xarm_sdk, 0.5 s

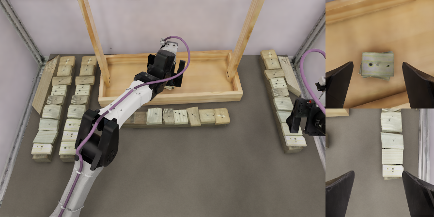R 341 -415 197, 76 0 -65, 0 -100 0, 80. L 606 0 76, 80 -19 -57, -23 -97 0, 85. Camera -20 6 875, 51 1 -86, 1 -100 -1
right.set_servo_cartesian([341.4, -414.9, 196.8, -180.0, -49.8, 0.2])
right.set_gripper_position(773)
left.set_servo_cartesian([605.6, 0.5, 76.2, 180.0, -55.1, -13.1])
left.set_gripper_position(825)

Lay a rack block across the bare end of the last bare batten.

right.set_servo_cartesian([341.4, -415.0, 196.7, -180.0, -49.8, 0.2])
right.set_gripper_position(771)
left.set_servo_cartesian([608.4, 0.2, 55.9, 179.9, -55.2, -13.0])
left.set_gripper_position(831)
